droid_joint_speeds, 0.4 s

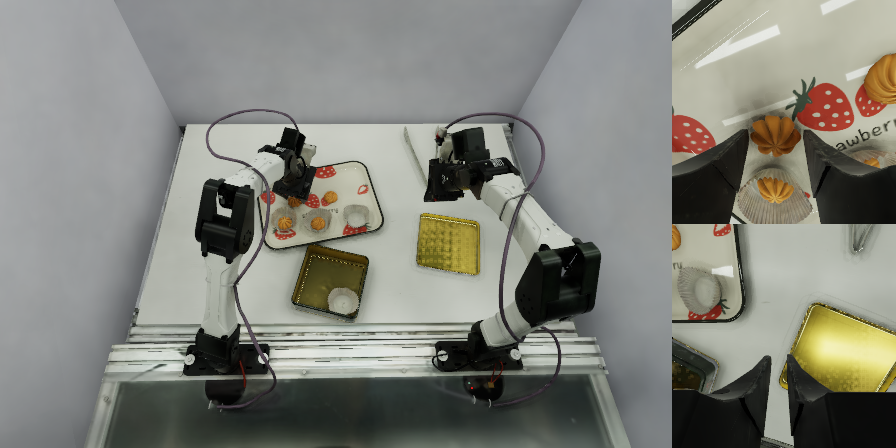R joints 10 89 75 -42 -9 8, 365 -204 168, 51 26 -82, 16 -97 -21, 14. L joints -18 128 100 -40 -1 0, 463 157 29, 35 -11 -93, -30 -95 0, 47. Camera -169 45 952, 50 -1 -86, -1 -100 0

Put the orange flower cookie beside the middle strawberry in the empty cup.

[0.00, 0.00, 0.00, 0.00, 0.00, 0.00, 0.82, -0.18, -0.09, 0.20, -0.21, -0.07, -0.16, 0.66]
